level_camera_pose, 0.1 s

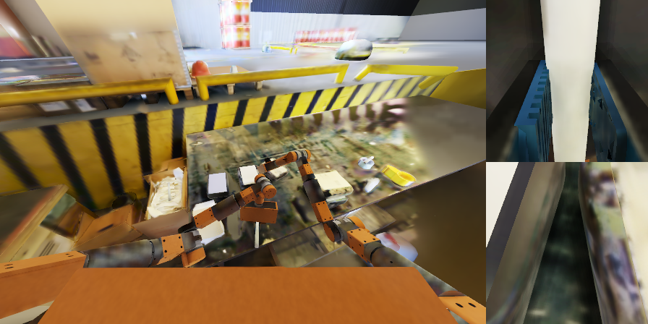R 129 610 610, -27 79 55, 90 0 43, 88. L 58 684 277, -1 97 -24, 99 -1 -10, 14. Base. Camera 703, -1 67 74, 100 2 0
R532653403473579555590500543088 L514671319499597476599499490014 B500500500

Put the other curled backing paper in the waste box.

R532653403473580554590501543088 L514668319499597476599499490011
